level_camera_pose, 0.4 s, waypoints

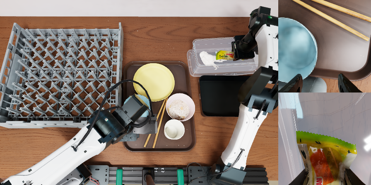R 435 746 444, 5 99 12, 5 12 -99, 35. L -23 683 115, 23 96 18, 4 18 -98, 41. Camera 793, 0 94 33, 100 0 0
R609686361505599512505512401035 L494671279523596518504518402041

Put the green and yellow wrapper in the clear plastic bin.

R609686361505599512505512401028 L494671279523596518504518402040
